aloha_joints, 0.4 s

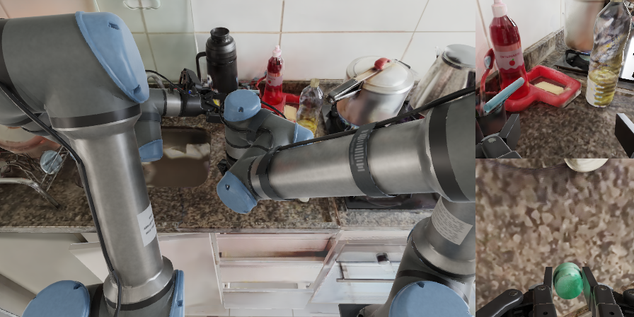R joints -34 -100 -123 -46 90 85, 365 3 57, 0 0 -100, -50 -87 0, 30. L joints -80 -120 -120 3 24 54, 607 34 163, 38 -86 -34, -91 -41 0, 87. Camera -114 1 758, 65 1 -76, 1 -100 -1
[-1.390, -2.094, -2.101, 0.058, 0.419, 0.935, 0.99, -0.595, -1.751, -2.153, -0.804, 1.571, 1.486, 0.34]

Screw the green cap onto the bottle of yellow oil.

[-1.390, -2.094, -2.101, 0.058, 0.419, 0.935, 1.00, -0.744, -1.763, -1.961, -0.984, 1.572, 1.337, 0.00]
